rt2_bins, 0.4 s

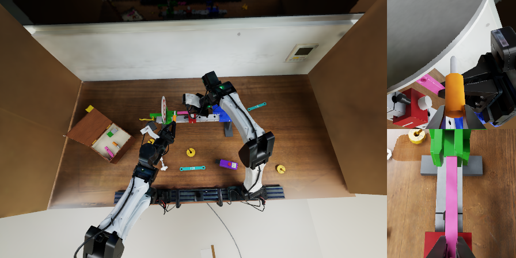R 390 28 216, 0 65 -76, 100 0 1, 7. L 309 113 258, 89 -45 -8, -15 -46 88, 13. Camera 40 22 909, 35 0 -94, -3 -100 -1

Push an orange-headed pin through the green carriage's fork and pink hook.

0 126 131 122 129 130 124 255 127 128 124 128 132 129 255
